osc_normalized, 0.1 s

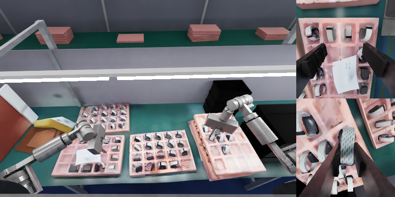R 541 -436 257, 0 -1 -100, 39 92 -1, 19. L 480 298 186, 1 -21 -98, -100 -1 0, 59. Base. Camera 60 2 1116, 69 0 -73, 0 -100 0

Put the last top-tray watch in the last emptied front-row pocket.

[-0.076, 0.112, 0.013, 0.006, -0.003, -0.175, 0.86, 0.000, 0.000, 0.000, 0.000, 0.000, 0.000, -0.24, 0.000, 0.000, 0.000]
